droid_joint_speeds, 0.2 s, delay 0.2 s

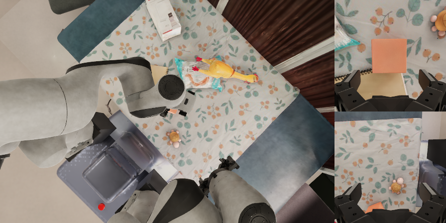R joints 0 -41 0 -153 1 113 45, 334 -244 315, 2 2 -100, -100 -1 -2, 85. L joints -3 -1 -24 -145 0 144 -7, 406 37 142, 0 1 -100, -91 -41 0, 85. Camera 332 -28 974, 4 5 -100, 73 -69 0

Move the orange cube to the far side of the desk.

[0.00, 0.00, 0.00, 0.00, 0.00, 0.00, 0.00, 0.00, 0.00, 0.00, 0.00, 0.00, 0.00, 0.00, 0.00, 0.00]
